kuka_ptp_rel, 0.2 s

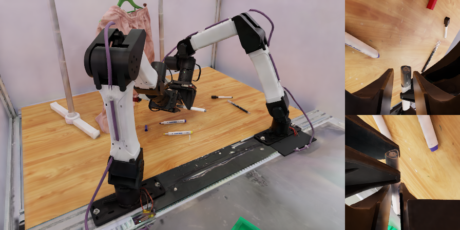R joints 31 120 94 -69 -36 -9, 243 -46 82, -38 47 -80, 49 -63 -60, 12. L joints -42 92 44 5 6 -83, 268 -12 79, 47 -58 -67, 40 -53 75, 26. Camera -422 409 532, 74 -43 -52, -50 -86 0

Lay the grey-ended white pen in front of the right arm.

R: PTP_REL {A1 -0.05, A2 -0.06, A3 0.05, A4 -0.16, A5 0.00, A6 -0.07}
R: GRIP(0.0)
L: PTP_REL {A1 0.03, A2 -0.09, A3 0.02, A4 -0.08, A5 0.00, A6 0.01}
L: GRIP(25.7)
